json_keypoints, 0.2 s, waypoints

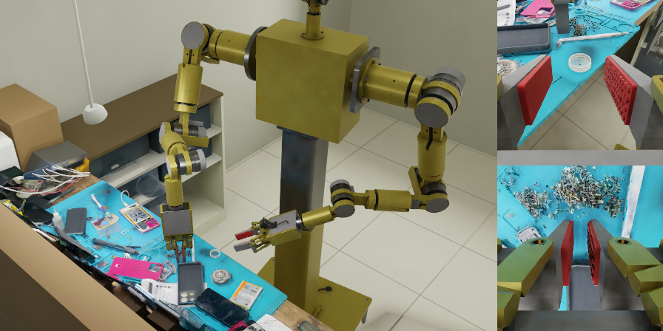R 471 -184 21, 0 1 -100, -64 76 1, 12. L 357 -38 65, 43 -80 -42, -88 -47 -1, 44. Base. Camera 1492 700 1283, -70 -43 -56, -53 85 0
{"right": {"points": [471.1, -185.6, 140.7, 481.5, -196.4, 20.6, 461.2, -172.3, 20.9]}, "left": {"points": [304.8, 57.3, 116.4, 328.6, -53.2, 65.1, 384.7, -23.1, 65.7]}, "base": [0.0, 0.0, 0.000]}

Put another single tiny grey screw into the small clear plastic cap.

{"right": {"points": [467.1, -186.7, 139.8, 476.6, -197.2, 19.6, 456.0, -172.7, 20.1]}, "left": {"points": [304.9, 57.6, 116.7, 327.9, -53.2, 65.2, 385.7, -22.3, 66.0]}, "base": [-0.4, -0.3, 0.000]}
